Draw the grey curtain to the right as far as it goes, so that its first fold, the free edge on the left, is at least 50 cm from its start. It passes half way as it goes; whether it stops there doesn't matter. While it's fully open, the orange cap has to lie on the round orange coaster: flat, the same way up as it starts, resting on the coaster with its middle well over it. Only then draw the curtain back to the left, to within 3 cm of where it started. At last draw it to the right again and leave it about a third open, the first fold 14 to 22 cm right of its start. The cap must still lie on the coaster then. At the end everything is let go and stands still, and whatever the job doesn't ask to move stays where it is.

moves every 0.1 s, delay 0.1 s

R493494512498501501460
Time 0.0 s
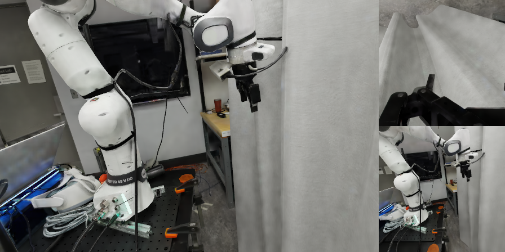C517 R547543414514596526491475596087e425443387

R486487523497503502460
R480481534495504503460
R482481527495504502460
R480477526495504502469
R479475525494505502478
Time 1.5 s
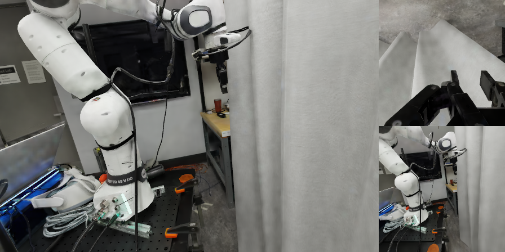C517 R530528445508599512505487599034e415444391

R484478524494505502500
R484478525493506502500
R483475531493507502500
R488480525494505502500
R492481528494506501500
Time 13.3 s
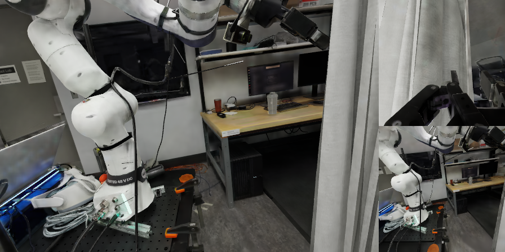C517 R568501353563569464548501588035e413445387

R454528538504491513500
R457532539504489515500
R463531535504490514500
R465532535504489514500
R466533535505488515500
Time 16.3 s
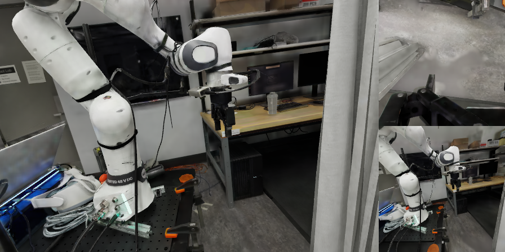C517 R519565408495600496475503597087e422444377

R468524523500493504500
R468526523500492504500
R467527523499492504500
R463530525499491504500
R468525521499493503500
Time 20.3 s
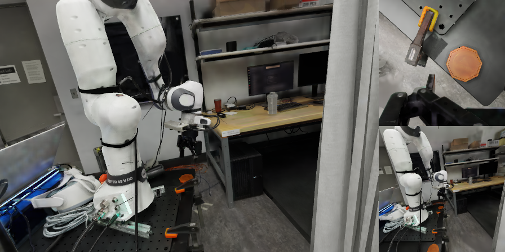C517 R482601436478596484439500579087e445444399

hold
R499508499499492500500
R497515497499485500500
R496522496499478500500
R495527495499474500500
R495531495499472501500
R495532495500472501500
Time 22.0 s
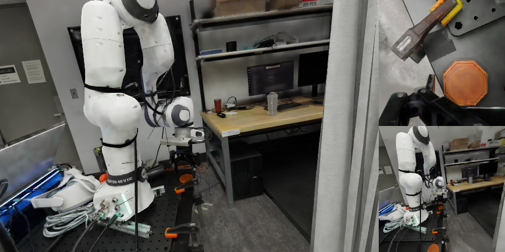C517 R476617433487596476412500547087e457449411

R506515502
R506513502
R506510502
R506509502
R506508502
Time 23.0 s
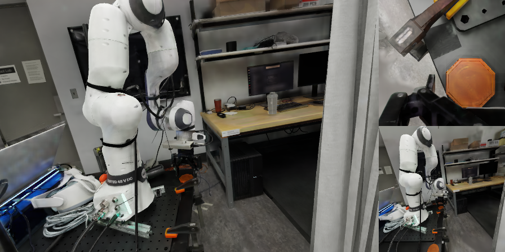C517 R478621433488596475411500545087e461452416

hold
R500498500
R499497500
R499498500
R499498500
R499498500
R499498500
R499498500
R499498500
R499498500
R499498500
R499498500
R499498499
R499498499
R499499499
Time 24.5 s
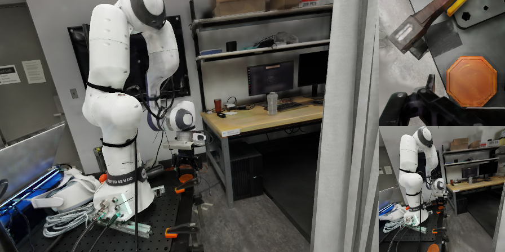C517 R478621434488596475411500545087e461452416

R499499499
R499500499500500500460
R499500499500500500460
R499500500500500500460
R500500500500500500460
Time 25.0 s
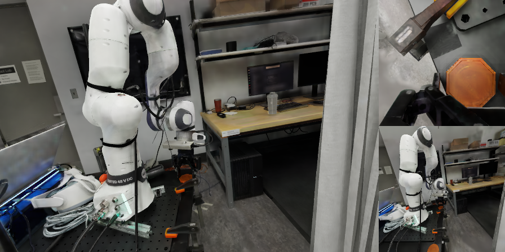C517 R478621434488596475411500545070e461452416

R500500501500500500460
R500500500500500500460
R500500500500500500460
R500500500500500500460
hold
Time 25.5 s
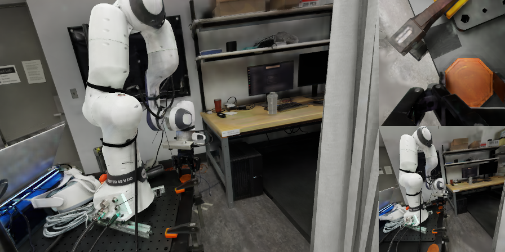C517 R478621434488596475411500545062e459451414

hold
R501478500
R503455500
R507435495500503501490
R512422490501507501490
R517435480502513501490
R519453472502518501490
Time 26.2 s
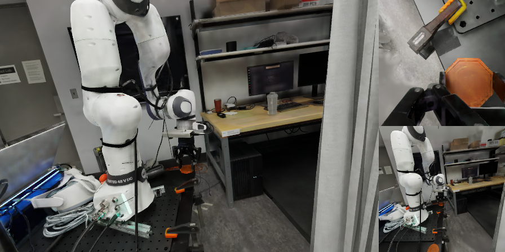C517 R481604433487596475414502551062e449445403

R519474466502522502490
R520488465502524503490
R521494466501526503490
R522496469501527503490
R522495470501527503490
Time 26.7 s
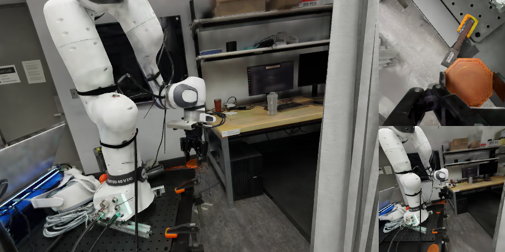C517 R490597421482596481432502573062e440442391

R524494472501527503490
R525493471501528503490
R525493470501528503490
R522493466501528503490
R520494463501528503490
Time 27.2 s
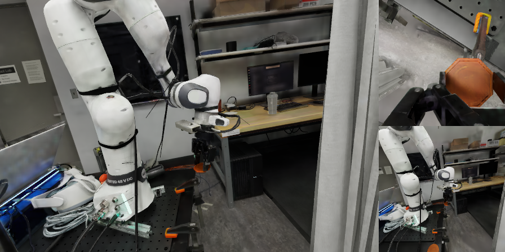C517 R497596410477597488457502590062e442442388

R516495459501528503490
R513496456501528503490
R509496468501520502490
R506496467501519502490
R505496464501520502490
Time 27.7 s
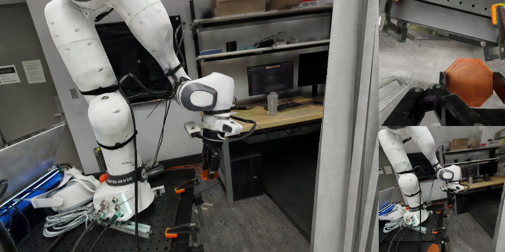C517 R502596395474597496488501599062e442443384

R504496467501518502490
R502496461501518502490
R501496457501519502490
R501496458501517502490
R500496454501518502490
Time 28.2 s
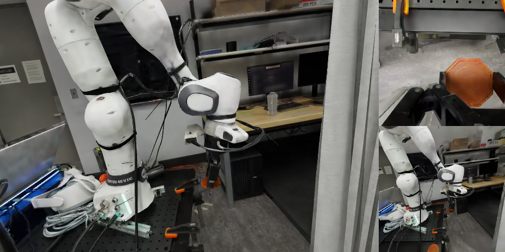C517 R502596383474597502508501600062e441443382

R498496452501518502490
R498496454500517502490
R495498452500517502490
R492499451500518502490
R491500453500517502490
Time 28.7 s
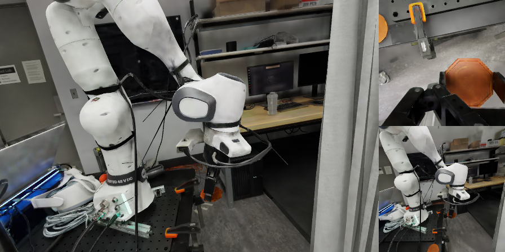C517 R500595368476597509530499595062e440443379

R487502451500517502490
R485503450500517502490
R484504451499516503490
R481506449499516503490
R479507449499516503490
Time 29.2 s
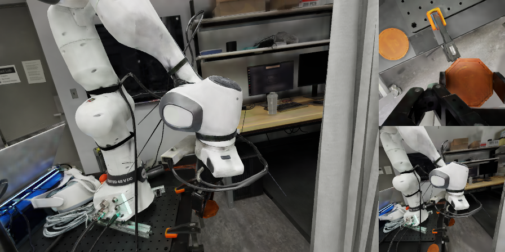C517 R494596353479596516553498585062e438443376

R478508450499516503490
R483508459499511502490
R486507463499509502490
R489507466499507501490
R490507467499507501490
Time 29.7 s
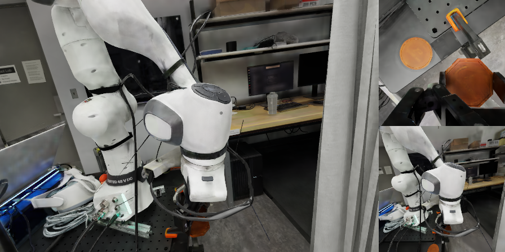C517 R487597342480596519566499575062e439443374

R490507469499506501490
R492507472500505501490
R493506475500504501490
R495506477500503500490
R495506478500503500490
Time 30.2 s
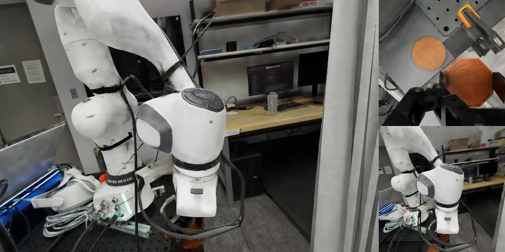C517 R484598337480596520572500570062e440444373

R495505478500503500490
R495505479500503500490
R497505481
R499504484
R500504485
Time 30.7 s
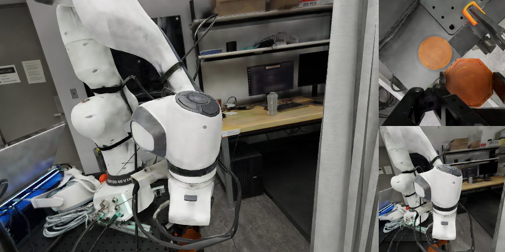C517 R483599334481596520574501567062e441444373

R500504486
R500504486
R499504488
R499503491
R500502496
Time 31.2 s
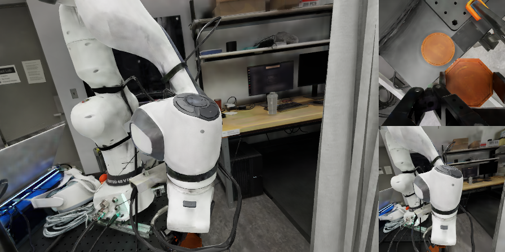C517 R482599331481596520574500567062e443444372

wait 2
R501499502
R501498503
R501498503
R501498503
R501498503
R501498503
R501498503
R501498503
R501499503
